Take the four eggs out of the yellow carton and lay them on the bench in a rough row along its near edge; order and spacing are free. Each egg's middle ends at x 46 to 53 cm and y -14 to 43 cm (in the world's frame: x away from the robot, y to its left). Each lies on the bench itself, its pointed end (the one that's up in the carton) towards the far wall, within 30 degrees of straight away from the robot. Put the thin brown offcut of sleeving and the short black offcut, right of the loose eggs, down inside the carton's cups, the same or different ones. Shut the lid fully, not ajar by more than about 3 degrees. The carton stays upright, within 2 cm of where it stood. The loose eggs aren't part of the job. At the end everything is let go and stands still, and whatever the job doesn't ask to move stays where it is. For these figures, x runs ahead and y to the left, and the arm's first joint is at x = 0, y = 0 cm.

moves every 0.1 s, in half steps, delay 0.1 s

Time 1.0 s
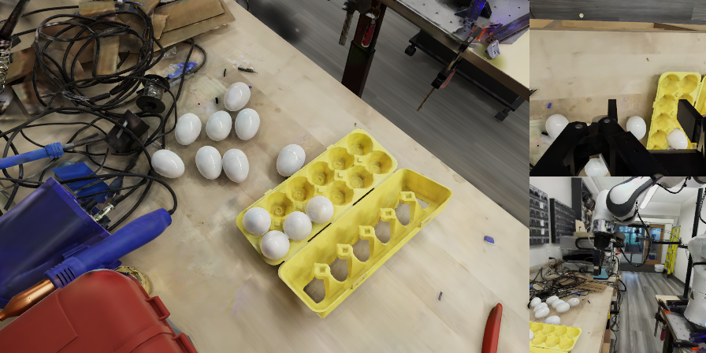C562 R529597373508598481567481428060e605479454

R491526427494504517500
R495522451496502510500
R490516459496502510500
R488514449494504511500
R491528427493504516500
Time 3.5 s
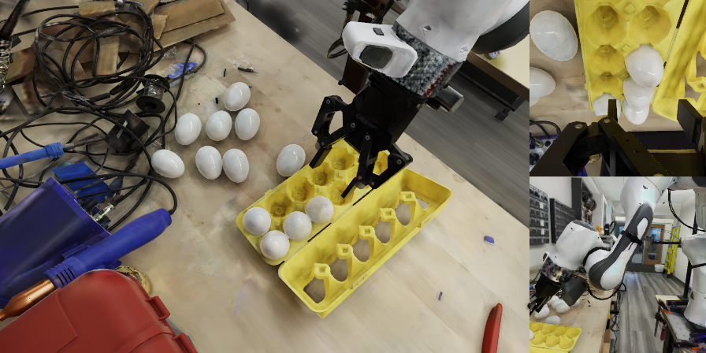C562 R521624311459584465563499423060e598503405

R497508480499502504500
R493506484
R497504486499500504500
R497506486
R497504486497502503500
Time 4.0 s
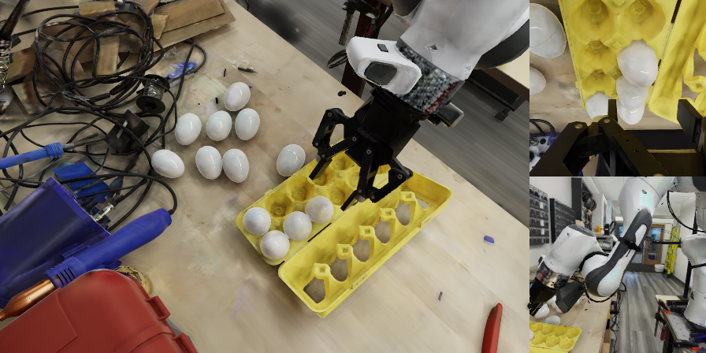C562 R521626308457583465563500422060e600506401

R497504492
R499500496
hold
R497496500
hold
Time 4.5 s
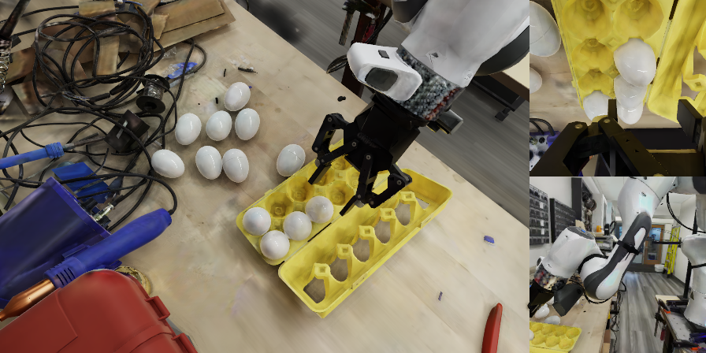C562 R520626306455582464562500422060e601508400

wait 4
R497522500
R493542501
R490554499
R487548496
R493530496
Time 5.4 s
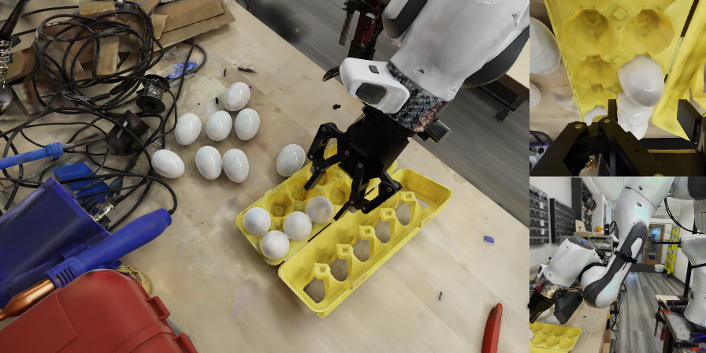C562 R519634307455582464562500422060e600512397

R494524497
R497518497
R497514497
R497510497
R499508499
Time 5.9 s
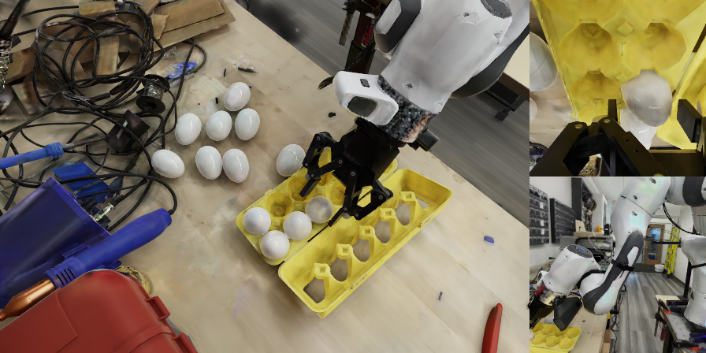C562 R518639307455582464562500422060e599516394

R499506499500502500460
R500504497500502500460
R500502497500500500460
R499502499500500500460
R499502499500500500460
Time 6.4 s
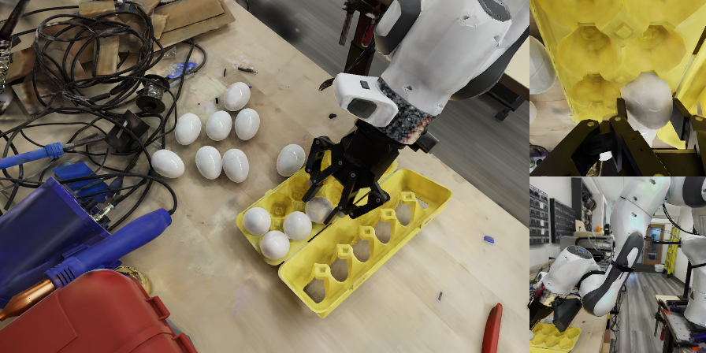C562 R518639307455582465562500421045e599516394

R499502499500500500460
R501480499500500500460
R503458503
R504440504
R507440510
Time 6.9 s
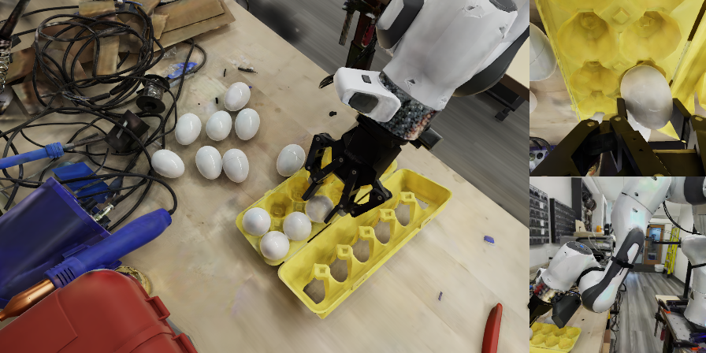C562 R518634306455582464562499421045e599514395

R506468506
R503492506
R500504503
hold
hold
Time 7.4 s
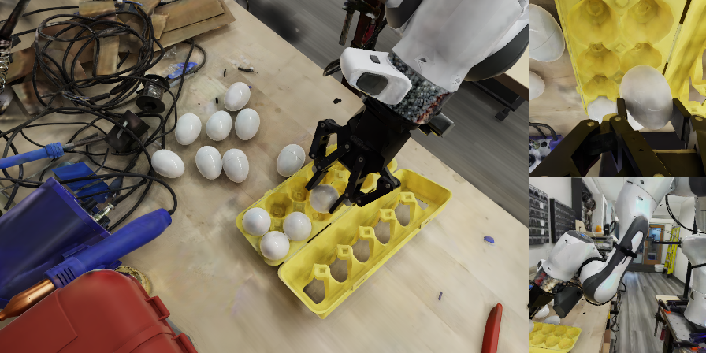C562 R519629307455582465562500421045e600509399

hold
R497496520504500496490
R493494538510502487490
R489490562515502479490
R486486568517500474490
R493494555511500480490
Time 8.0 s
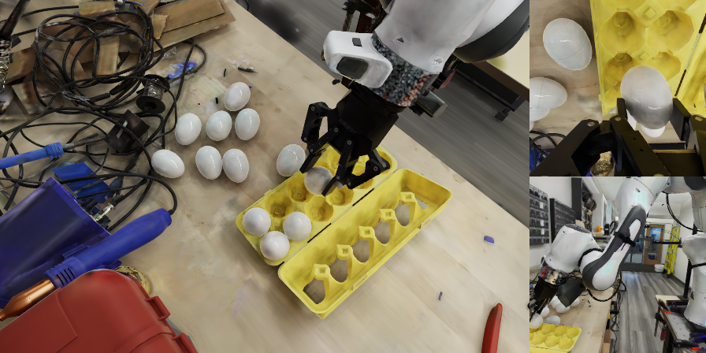C562 R516628316463589472560500420044e593504406

R496496552511500480490
R499500558514500477490
R493490561515500476490
R488486561514500477490
R496496561515502476490
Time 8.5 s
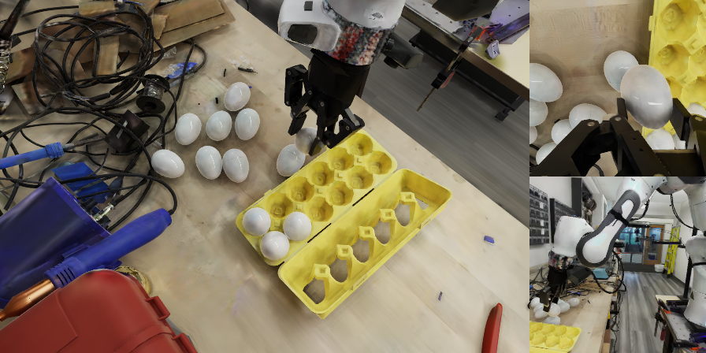C562 R513626332480597484559499420044e585498418

R493496555514502477490
R489492557515500479490
R493496561515500476490
R493498558513502479490
R488498558513502479490
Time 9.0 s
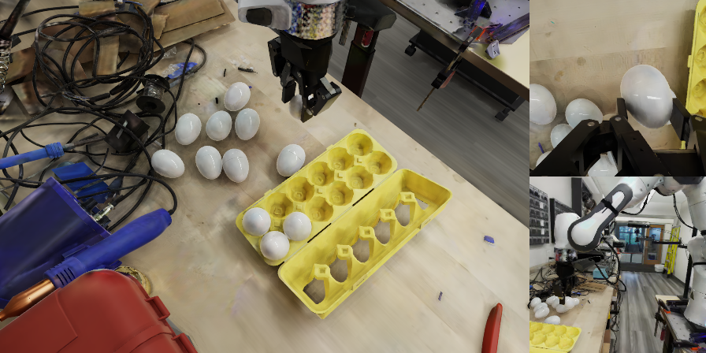C562 R511625348500600498558498418044e580497422

R492504559515500476490
R490504555514500477490
R483504557513502479490
R489508562515502479490
R489508559515500479490
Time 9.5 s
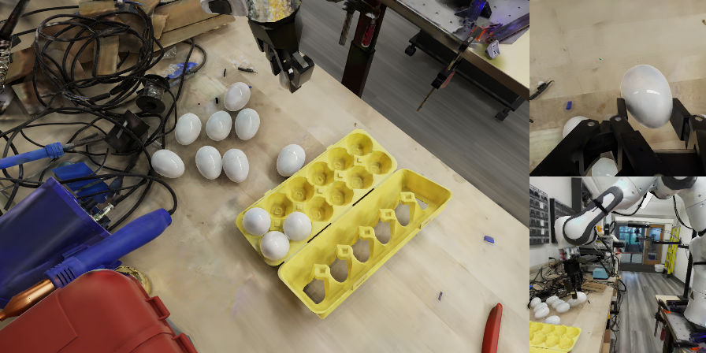C562 R508626365519598511556498417044e574500424

R485512558513500479490
R488514561514500477490
R486516562514502477490
R485516561514502477490
R488518561515500479490
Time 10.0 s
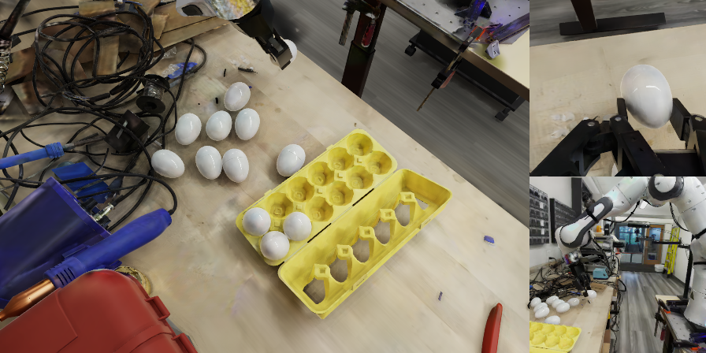C562 R504630382538590523554499416044e565507423

R486518562515500479490
R485524558514502480490
R486526551511502480490
R490524541511500483490
R494512520507500490490
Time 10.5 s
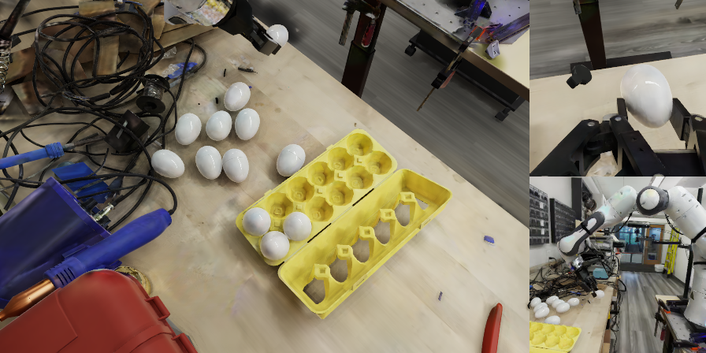C562 R501636397553578532552500415044e556519422

R499514507503498494490
R501518504503500494490
R501526510504500493490
R497520506
R500508500
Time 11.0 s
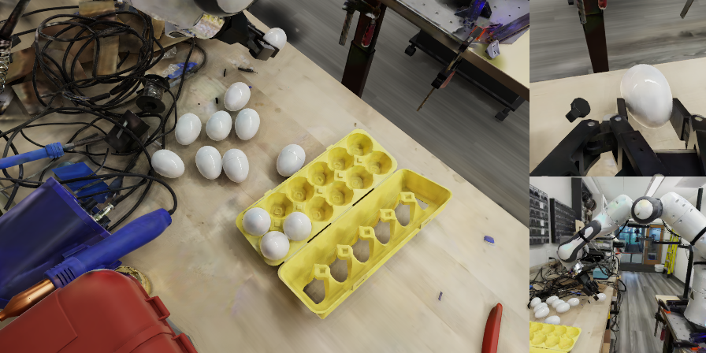C562 R501642400558574536553500415044e552526420

R503506500501500499490
R504512501
R503510500
R499508499500500497490
R501506499
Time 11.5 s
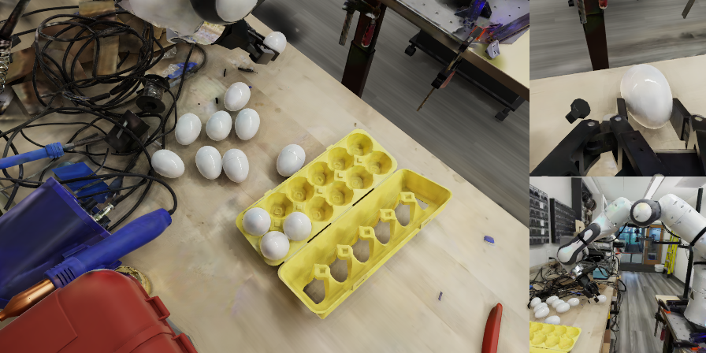C562 R501644401558573536553500415044e551529420

R503510500
R501508499
R500502497500500500514
R500500497501500499510
R501502499501500499510
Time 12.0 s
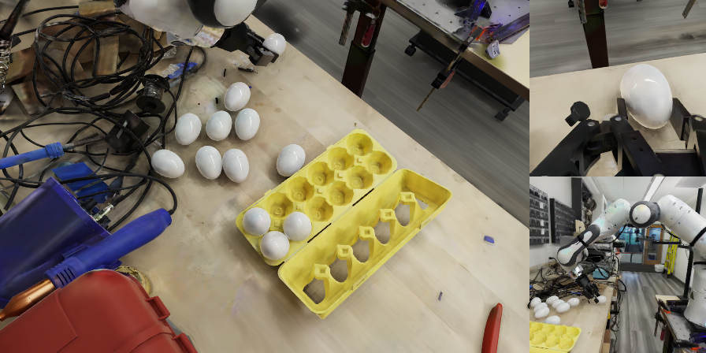C562 R501646401559572537552500415047e550530420

hold
hold
hold
hold
hold
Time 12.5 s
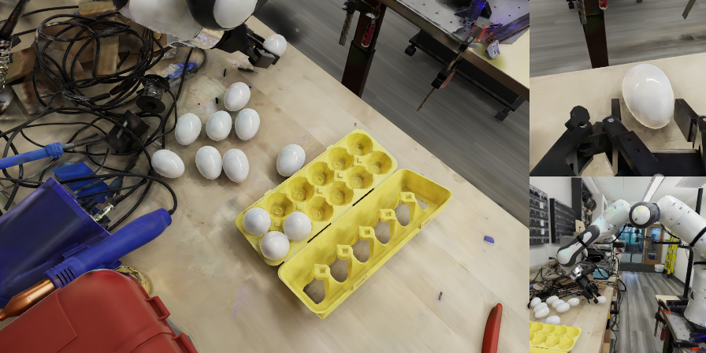C562 R501646401559572537553500415054e550530420

hold
R496476496496500504500
R490454490493500507500
R493430465486498517506
R498430442482498524506
R511454429483498526505
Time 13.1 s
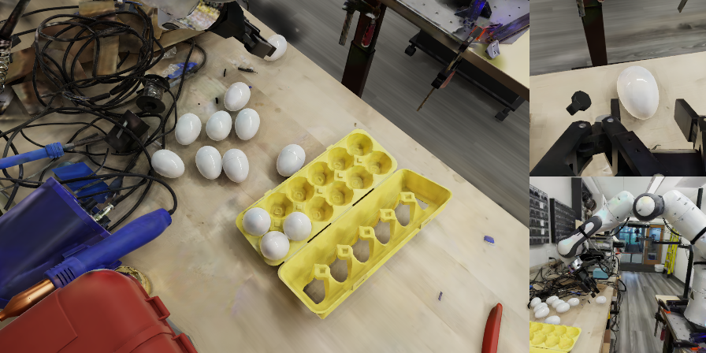C562 R499635396552579532553499415058e554522421

R518476433486498523500
R512494436485498521500
R508496463490500513500
R510486462492500511500
R505486449487500516500
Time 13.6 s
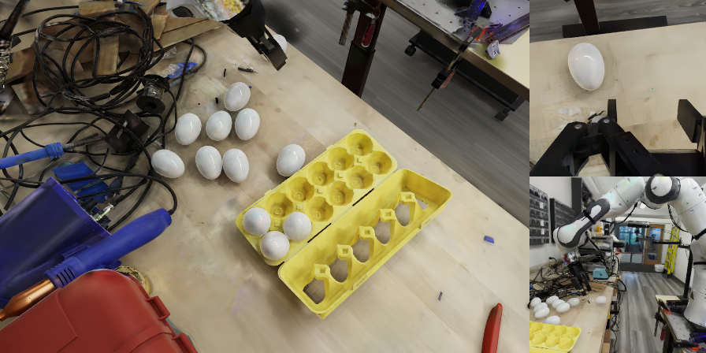C562 R501629380537590523555499416060e565508422

R514484426483498523500
R517488460492500514500
R508494463490500513500
R500496452486500517500
R511488429483498523500
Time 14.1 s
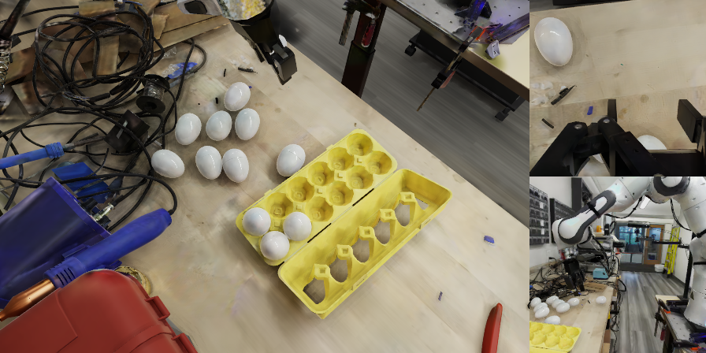C562 R502626365521597511556497417060e572502422

R521488431486498523500
R510494433486498523500
R505500438486500520500
R508500435485500521500
R508500432485498524500
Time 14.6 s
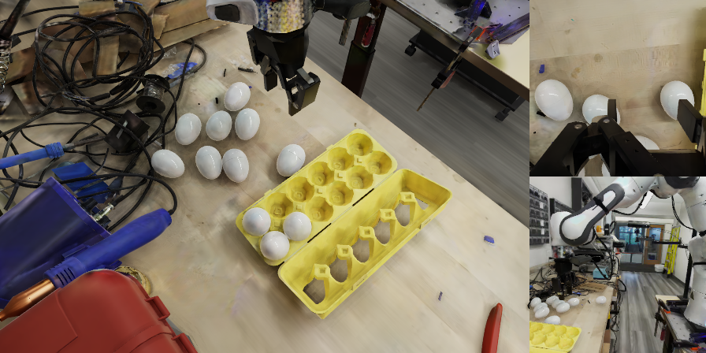C562 R506624348503600500558498418060e578499421

R510502436486498523500
R508506438486500520500
R502506435485500521500
R504510434486498523500
R507514433486498523500
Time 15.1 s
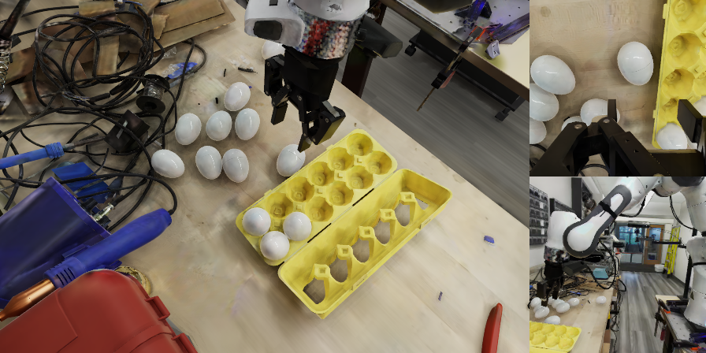C562 R508624330484598486560498420060e582500416

R504512434486500523500
R501514434486500523500
R504514436486498523500
R501510445487498518500
R498508459489500514500
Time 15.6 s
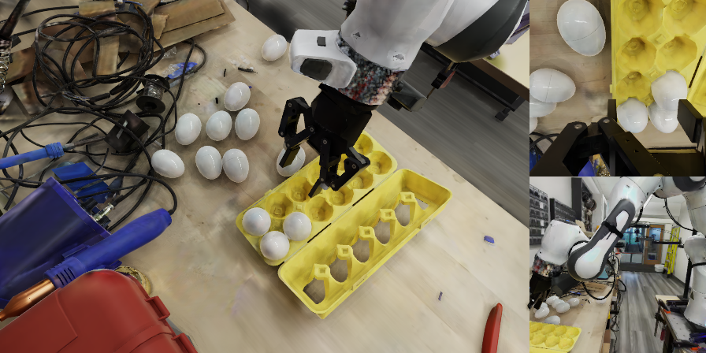C562 R510627313466590473561499421060e587505407

R497506466492500511500
R498504473494500509500
R498504479496500507500
R497502480496500507500
R497502483496500507500
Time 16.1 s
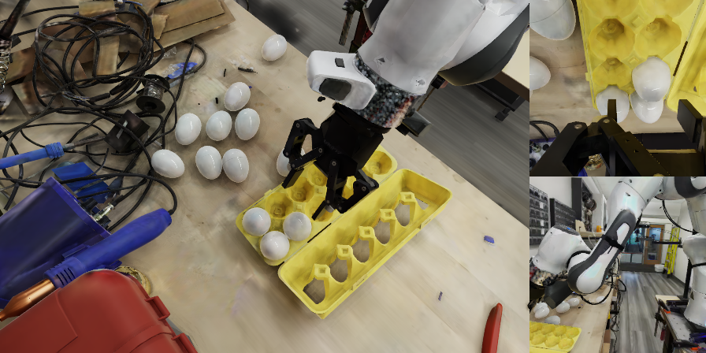C562 R511628305459585467562499421060e591510401

R500504486497500506500
R499502487497500506500
R497502486497500506500
R500504486497500506500
R499502493
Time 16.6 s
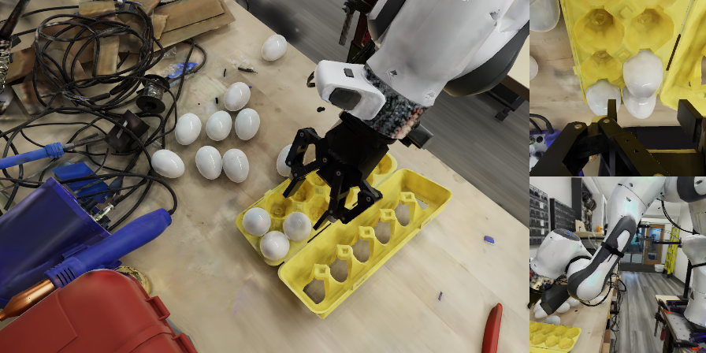C562 R511629302456583465562500422060e594513398

hold
R496498501
hold
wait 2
R496518496
R493534493
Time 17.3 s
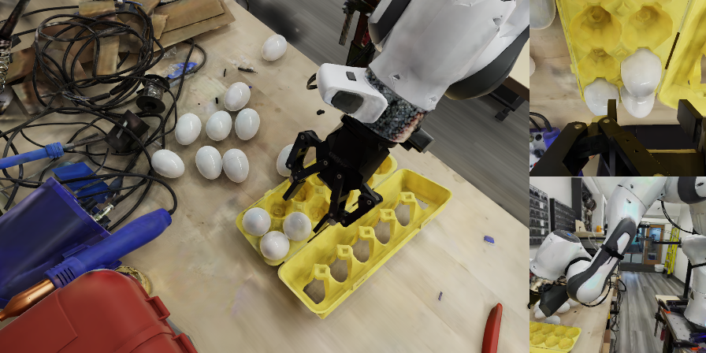C562 R511629301455582465562501422060e595515396

R490542490
R491536492
R494522494
R496518496
R496514496
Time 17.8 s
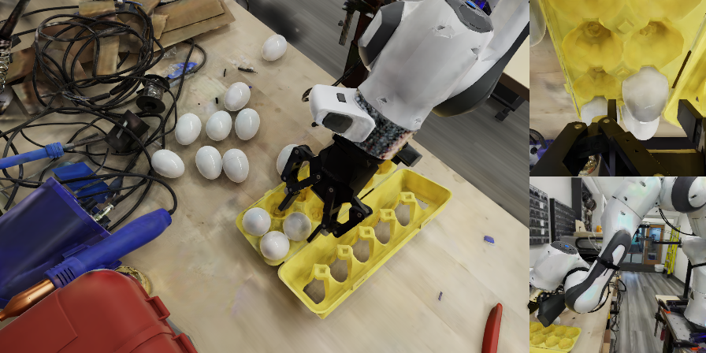C562 R509637300455582465562501422060e593520393

R496512496
R499508496
R499506496
R499504499499500499460
R499502499499500499460
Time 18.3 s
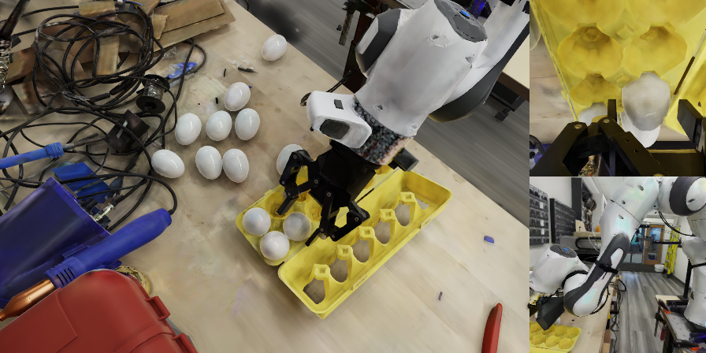C562 R509639299455582465562501422059e592522392

R499502499500500500460
R500500500500500500460
R500502500500500500460
R499502501500500500460
R501478501500500500460
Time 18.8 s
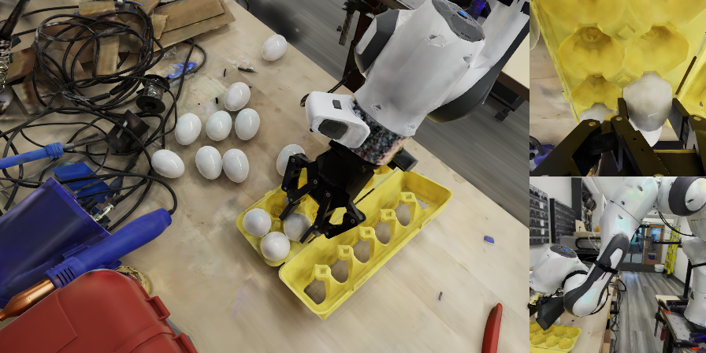C562 R509639299455582464562500422043e592521393

R501456501
R504440504
R506444508
R506472506
R501492504
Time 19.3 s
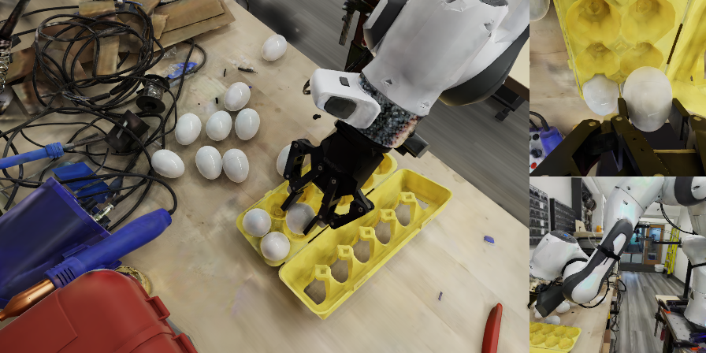C562 R509629299455582464562500422043e593515396

R500504503
hold
hold
hold
R500498517506500494490
R502496535510500487490
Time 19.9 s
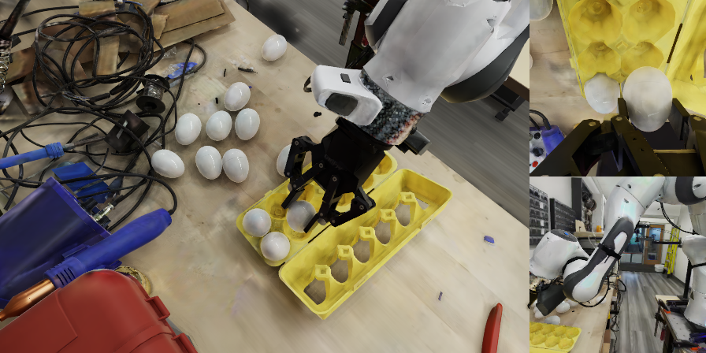C562 R509629300455582465562500422043e593514398

R503490559517498480490
R503486571520498474490
R506492551514498480490
R506492545513498482490
R510498558518498479490
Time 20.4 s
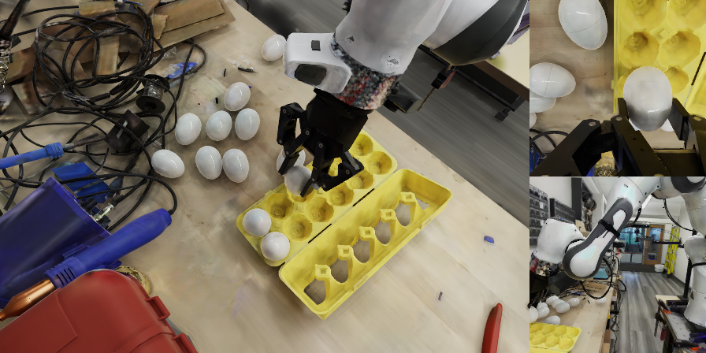C562 R509627314469592477562501422043e586505408

R507494555517498480490
R500484554514498480490
R510496561518498476490
R506496554515500479490
R500486551514500480490
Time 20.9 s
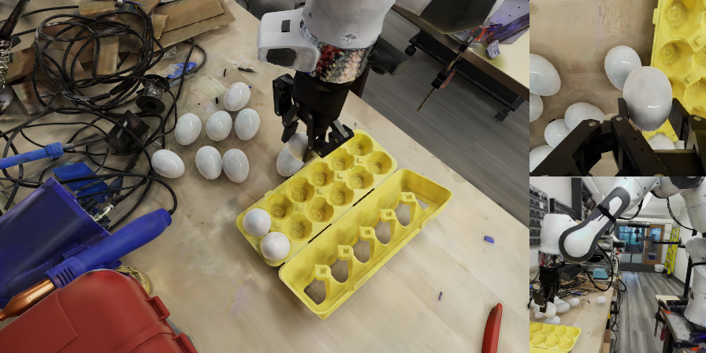C562 R510626330487599492563502423043e582502414

R509498559517498477490
R507500555515498479490
R499494552514498480490
R509500559518498476490
R505502552515498479490
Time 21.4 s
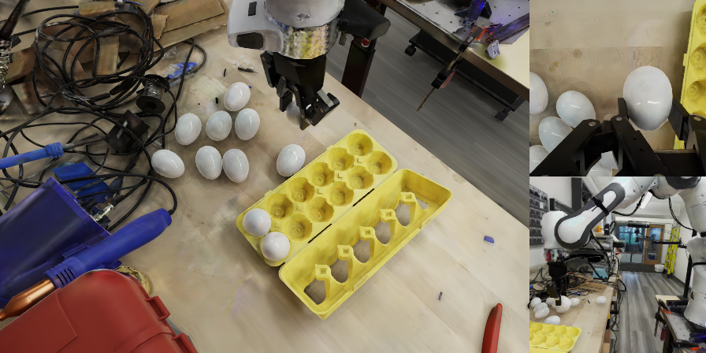C562 R511626345505600506564502423043e578501417

R497504551514498480490
R506508557518498479490
R506508554517500480490
R497508554514500480490
R502514561515498479490
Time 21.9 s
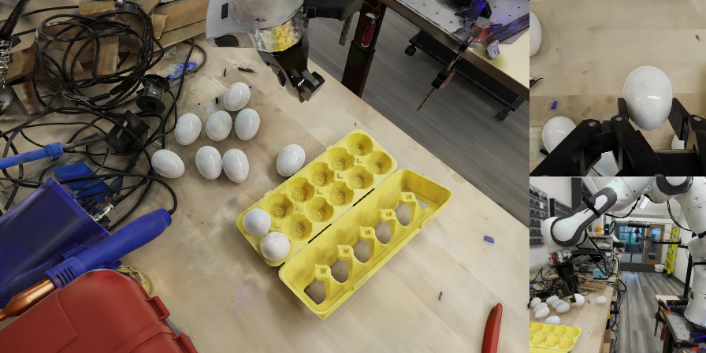C562 R511627360523595521565502424043e573505417

R502514558515498479490
R497516554515498482490
R503516559518498479490
R500516557517498480490
R497524551514500480490
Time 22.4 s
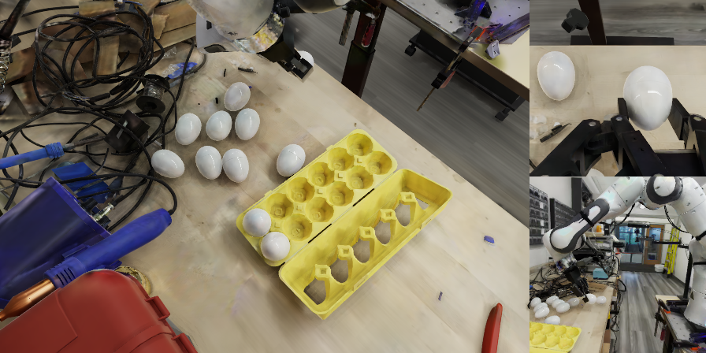C562 R512632376539585536566501425043e567512416

R500524545514500483490
R503524540513498484490
R500526523508498489490
R501522510504500493490
R500520506503500494490
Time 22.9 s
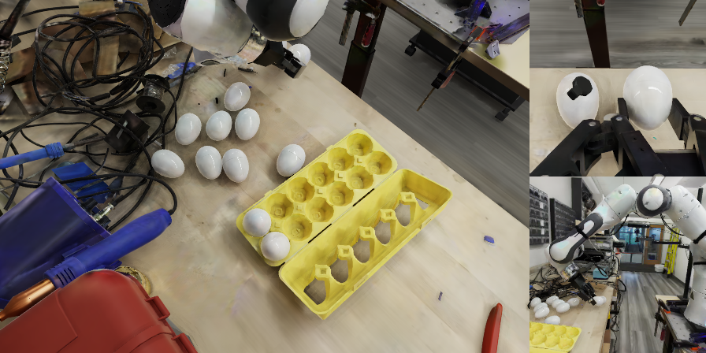C562 R512639386549575544566501425043e560521414

R501512504
R501510501
R501510499500500497490
R503514500501500496490
R501510499
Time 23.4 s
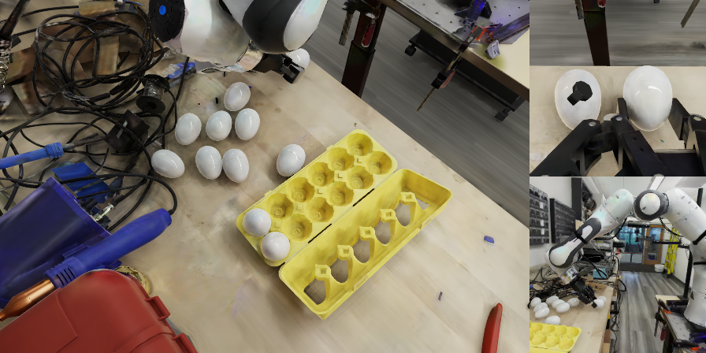C562 R513643388551573545566501425043e559524413

R503506497
R501504496
R503506497
R501506499
R501502499500500497514
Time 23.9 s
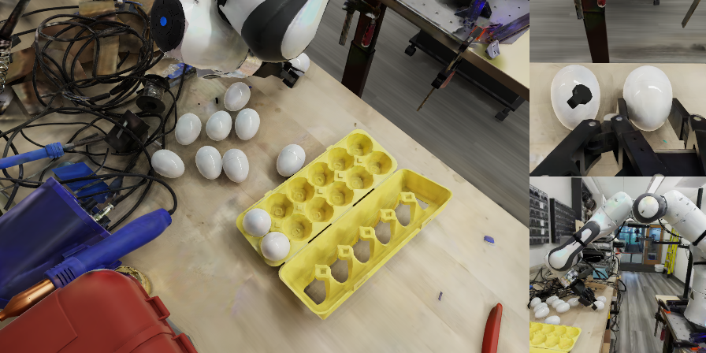C562 R513646388551572546566500425043e558527412

R501500499500500497511
R500500497500500497511
R500498497500500500506
R503496497
R503498497
